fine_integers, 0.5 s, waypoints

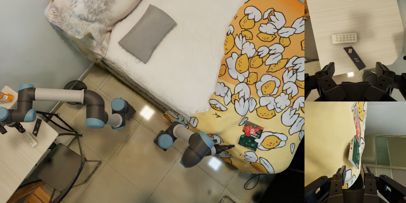R 293 -685 -59, 73 -66 -17, 15 -9 98, 31. L -516 610 226, -29 8 -95, 19 98 3, 81. Camera -13 -123 1558, 12 10 -99, 61 -79 0
29331,-68512,-5889,16138,7505,5757,3124,-51649,60969,22588,-2627,-28241,-789,8056

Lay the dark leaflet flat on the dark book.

34124,-71492,-7350,15770,7479,5690,2783,-52623,61673,11529,4876,-30526,-108,5764
